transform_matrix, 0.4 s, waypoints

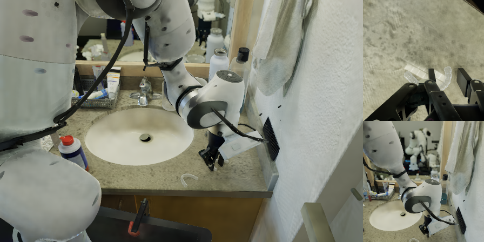R 412 -284 19, 0 1 -100, -67 74 0, 35. Camera -206 -287 714, 75 15 -64, 21 -98 1
matrix: -0.738 -0.674 0.002 0.412 -0.674 0.738 0.006 -0.284 -0.006 0.003 -1.000 0.019; gripper: 0.035

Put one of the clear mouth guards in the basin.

matrix: -0.737 -0.676 0.002 0.412 -0.676 0.737 0.005 -0.284 -0.005 0.003 -1.000 0.007
